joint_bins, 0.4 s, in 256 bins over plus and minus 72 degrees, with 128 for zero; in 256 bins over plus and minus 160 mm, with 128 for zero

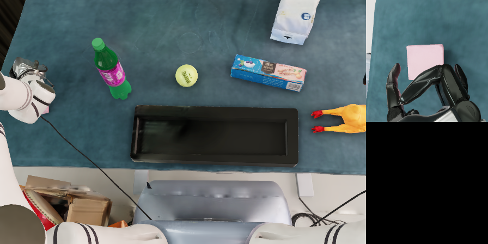R joints 32 -57 5 -97 -44 42 -28, 391 -416 102, -2 35 -94, 100 -6 -4, 89, tips -22 73 136, -30 150 143, -31 76 88, -43 83 71, -60 84 59. L joints -63 -80 19 -64 -21 38 75, 459 530 66, -25 21 -94, 96 21 -21, 104, tips 31 65 137, 45 159 140, 41 79 87, 54 83 72, 65 80 56. Camera -18 -7 835, 43 9 -90, 2 -100 -9

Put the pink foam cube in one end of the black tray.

137 123 129 116 149 147 114 231 128 128 128 128 128 128 128 128 128 128 128 128 128 128 128 131 125 128 131 130 128 127 255 128 128 128 128 128 128 128 128 128 128 128 128 128 128 128
